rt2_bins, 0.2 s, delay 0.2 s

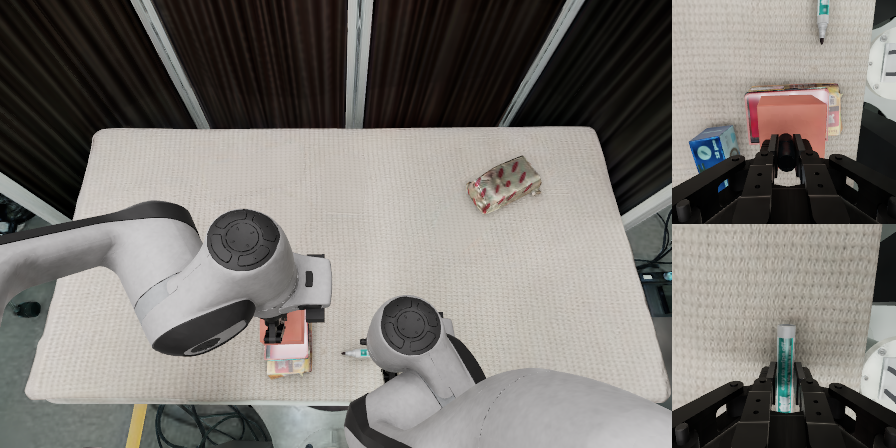R 275 -99 38, 2 -2 -100, -100 -4 -2, 15. L 323 90 144, -2 1 -100, -100 -4 2, 13. Camera 178 -8 872, 39 1 -92, 3 -100 0

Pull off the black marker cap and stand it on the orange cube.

0 128 128 128 127 128 128 239 128 128 128 128 128 128 255
